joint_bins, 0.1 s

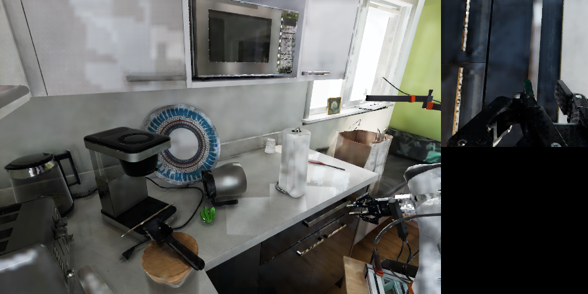R joints 9 -55 -113 -144 27 150 -30, 135 -444 -42, 89 -7 -45, 42 -20 88, 31. Camera 324 535 568, 40 -84 -36, -90 -43 0

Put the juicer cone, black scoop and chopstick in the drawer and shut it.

129 126 126 131 128 127 128 92
